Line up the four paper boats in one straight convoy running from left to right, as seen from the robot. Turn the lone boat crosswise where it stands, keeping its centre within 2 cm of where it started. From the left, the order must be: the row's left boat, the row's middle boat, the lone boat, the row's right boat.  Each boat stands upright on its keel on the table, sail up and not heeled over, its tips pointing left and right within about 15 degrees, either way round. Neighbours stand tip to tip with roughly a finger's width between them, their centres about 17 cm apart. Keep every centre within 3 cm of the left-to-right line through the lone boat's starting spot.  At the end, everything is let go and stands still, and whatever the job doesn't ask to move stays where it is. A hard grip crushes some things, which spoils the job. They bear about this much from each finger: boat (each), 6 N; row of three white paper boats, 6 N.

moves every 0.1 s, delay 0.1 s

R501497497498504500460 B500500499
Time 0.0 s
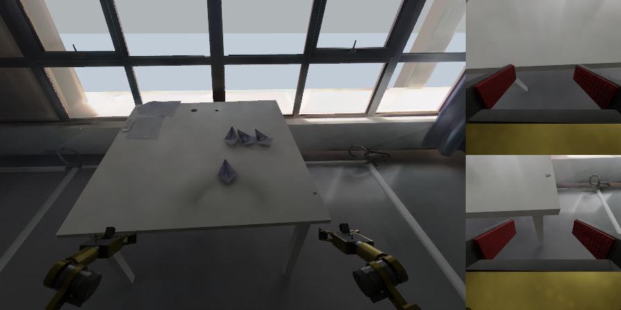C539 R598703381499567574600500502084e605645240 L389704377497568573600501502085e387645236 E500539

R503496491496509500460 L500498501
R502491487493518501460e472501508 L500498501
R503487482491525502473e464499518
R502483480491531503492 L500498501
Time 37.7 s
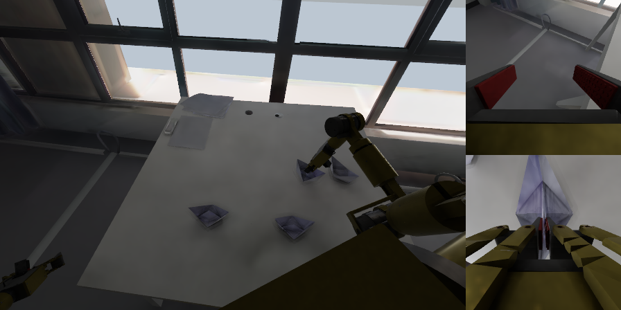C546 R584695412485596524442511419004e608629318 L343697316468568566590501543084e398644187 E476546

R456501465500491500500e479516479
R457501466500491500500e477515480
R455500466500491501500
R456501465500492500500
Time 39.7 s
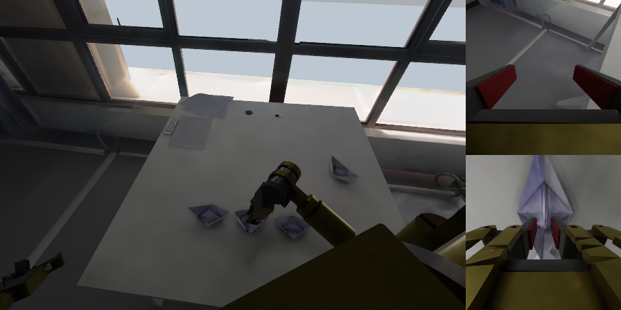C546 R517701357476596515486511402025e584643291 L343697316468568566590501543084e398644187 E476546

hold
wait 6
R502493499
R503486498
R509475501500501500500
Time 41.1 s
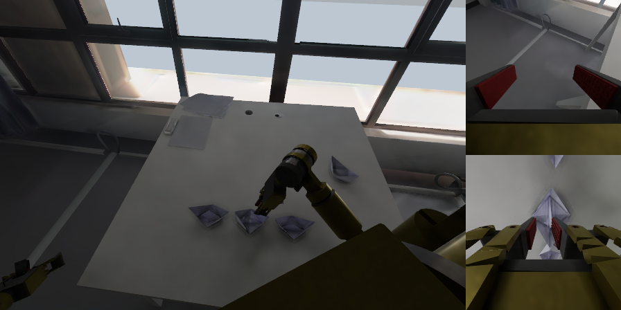C546 R530686362476596515478509403025e586642296 L343697316468568566590501543084e398644187 E476546

R558493533499512502500
R562496532499513501500
R563497530499513501500e509497504
R562498530499513502500e505496506
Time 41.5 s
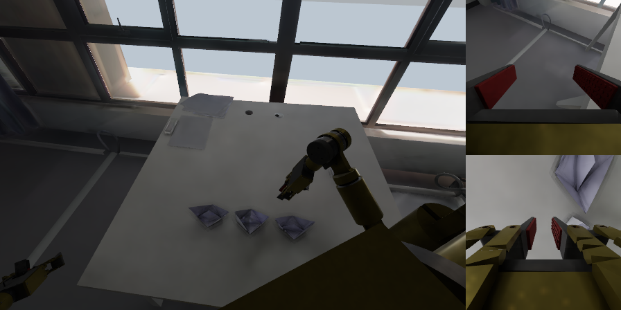C546 R557683376477596518460508409025e594640300 L343697317468568566590501543084e398644187 E476546

R560498531499514502500
R560497532499513501500
R560497534500513502500
R560497534500513502500e512488521
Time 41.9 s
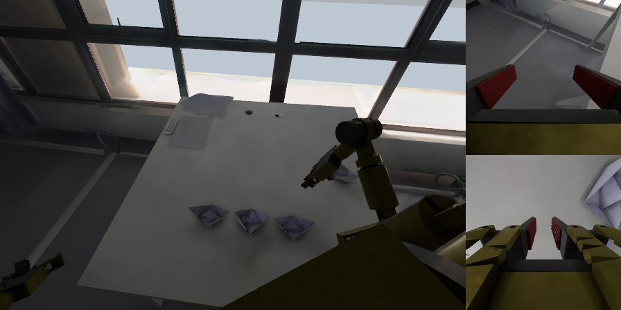C546 R579683388477595520445504417025e599637305 L343697316468568566590501543084e398644187 E476546

R560497534500513502500e511486524
R558497535500513502500
R560497534500514502500
R560497534500513502500
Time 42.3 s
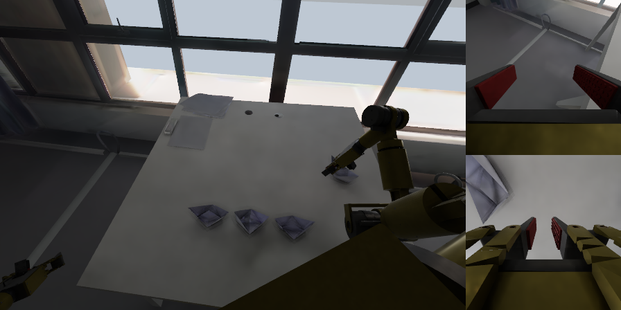C546 R607682404479594525427502432025e608629316 L343697316468568566590501543084e398644187 E476546

R562498533500513501500
R553504529500511501500
R544511525500509502500
R526513516500506501500
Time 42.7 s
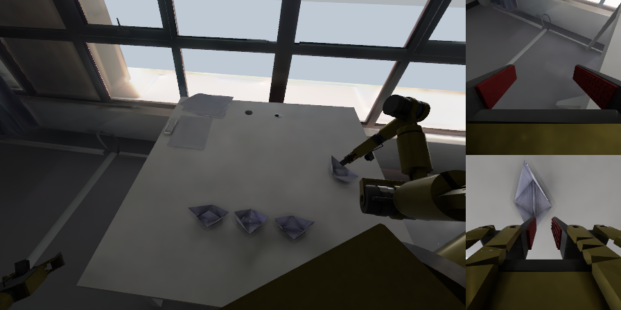C546 R630684418481594529417500445025e616621324 L343697316468568566590501543084e398644187 E476546

R510513506e499496505
R502508502
hold
hold
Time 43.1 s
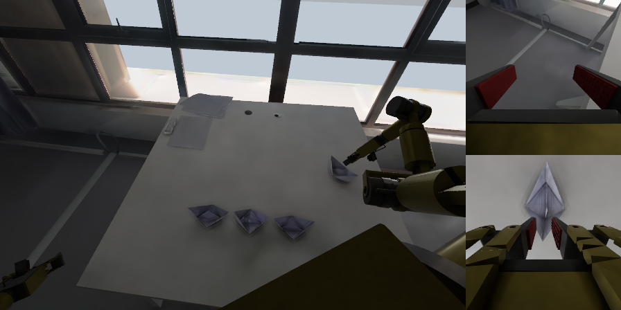C546 R633687419481594529416500446025e618619327 L343697316468568566590501543084e398644187 E476546

hold
R500505499
R499510498
R496520496
R495529495500501500500
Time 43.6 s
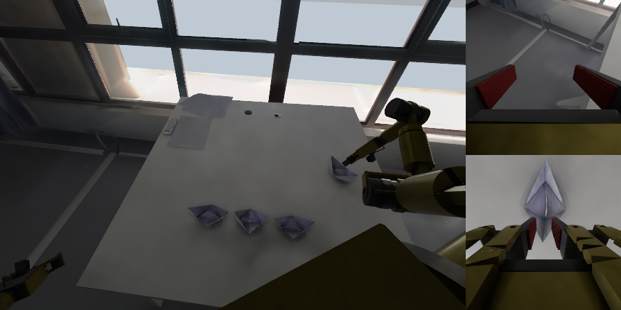C546 R632690419481594530416500446025e617619326 L343697316468568566590501543084e398644187 E476546

R497529497
R498525499
R499517500
R499511499
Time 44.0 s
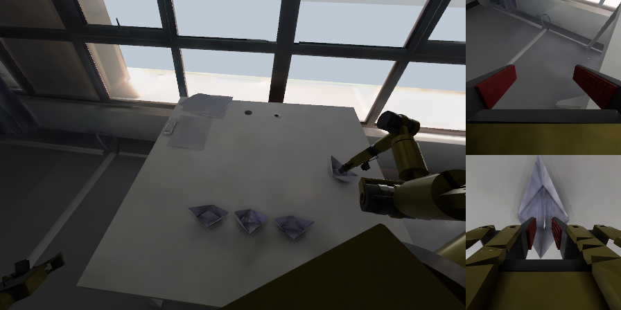C546 R632702419482594530415500447025e616622324 L343697316468568566590501543084e398644187 E476546

R499505499
R500502500
hold
hold
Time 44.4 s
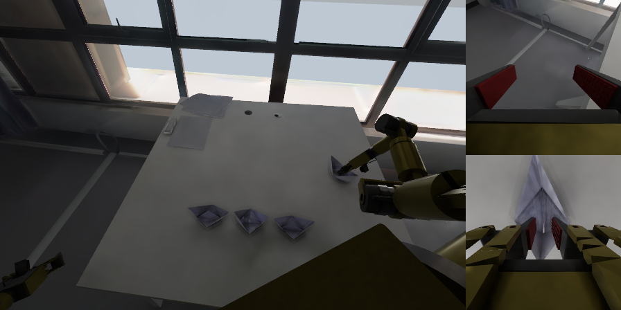C546 R631704418482594529415500447025e615622324 L343697316468568566590501543084e398644187 E476546

hold
hold
R500500500500500500481
R500500499500500500481
R500500500500500500489
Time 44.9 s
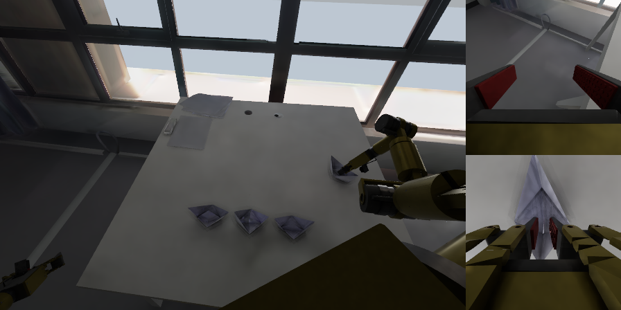C546 R631704418482594529415500447010e615622324 L343697316468568566590501543084e398644187 E476546

R499500501500500500505
hold
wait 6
R501493500
R500487500
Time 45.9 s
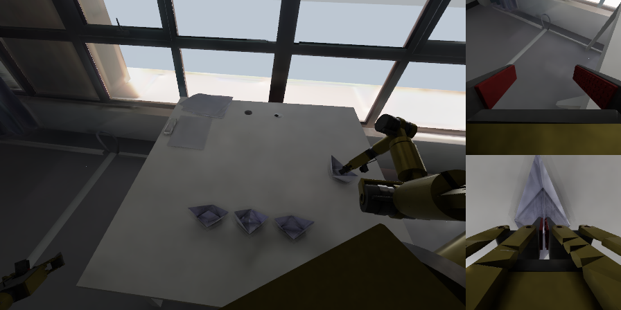C546 R631703418481594529415500447003e615622324 L343697316468568566590501543084e398644187 E476546

R500485500
R500484500
R500491500
R500498501
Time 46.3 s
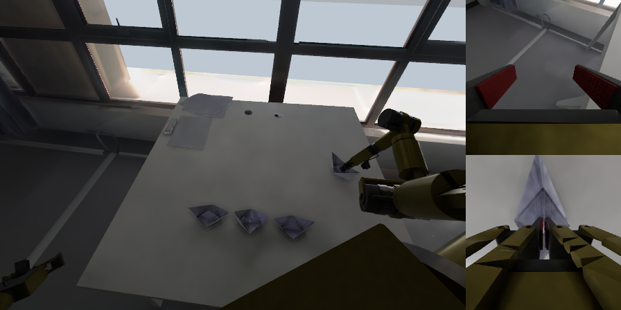C546 R630698418481594529415500447003e615622324 L343697316468568566590501543084e398644187 E476546

hold
hold
R499500494500498500500
R496500488500496500500
R491501474500491500500
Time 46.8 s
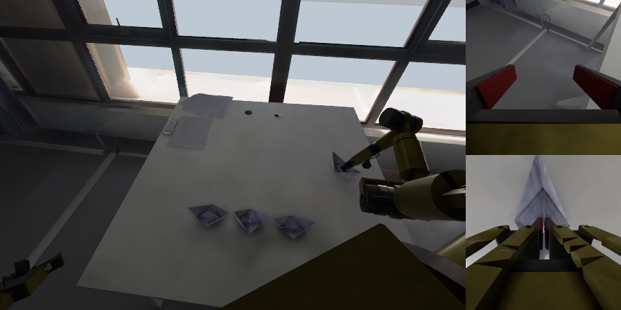C546 R631697417481594529416500445003e616623322 L343697316468568566590501543084e398644187 E476546

R487501462500487500500
R485502454500484500500
R484502448500482500500
R483502446500482499500
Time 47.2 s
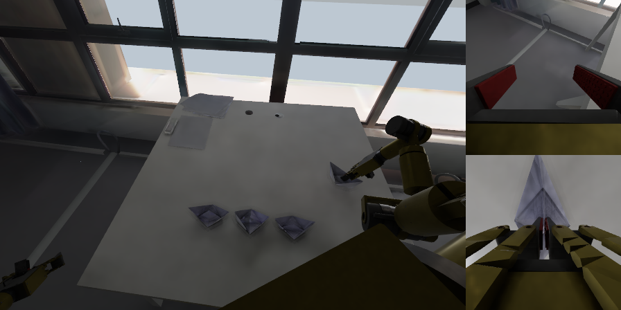C546 R624697397474594524433500426003e615631309 L343697316468568566590501543084e398644187 E476546

R482501446500482499500
R482502446500482500500
R483502447500481500500
R483502446499481500500
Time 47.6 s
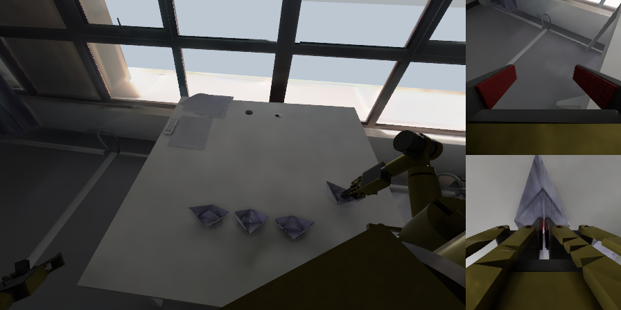C546 R616697374469594516457501410003e615637293 L343697316468568566590501543084e398644187 E476546

R482501446499482500500
R483503448500482500500e491507467
R483505449500482500500e488506468
R486509462500488500500
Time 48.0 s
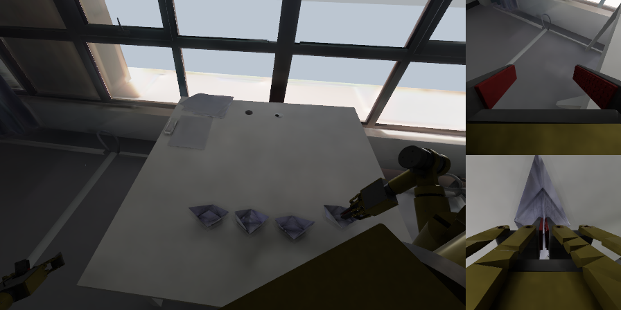C546 R608698351466594506485501401003e614639280 L343697316468568566590501543084e398644187 E476546

R491513474499492500500
R496511487499495500500
R499509496
R500505499500500500524e492502500
